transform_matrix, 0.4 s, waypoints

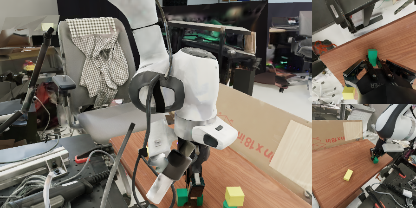R 486 -83 20, 0 -1 -100, 33 94 -1, 29. Camera 197 -553 479, 36 85 -38, 92 -39 0
matrix: -0.943 0.332 -0.001 0.486 0.332 0.943 -0.005 -0.083 -0.001 -0.005 -1.000 0.020; gripper: 0.029

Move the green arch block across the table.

matrix: -0.943 0.333 -0.001 0.486 0.333 0.943 -0.005 -0.083 -0.001 -0.005 -1.000 0.020; gripper: 0.060
